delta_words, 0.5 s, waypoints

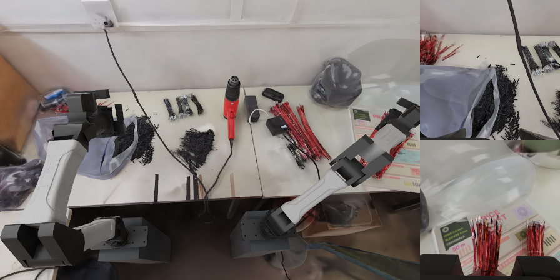R 745 786 514, 55 53 65, 77 -1 -64, 17. L -337 661 422, -4 70 71, 100 -1 7, 74. Camera 877, 1 87 50, 100 -1 0

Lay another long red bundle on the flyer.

R right 61 down 34 near 11 tipaway 2 cw 12 tipright 1 close 17 L right 0 tipaway 0
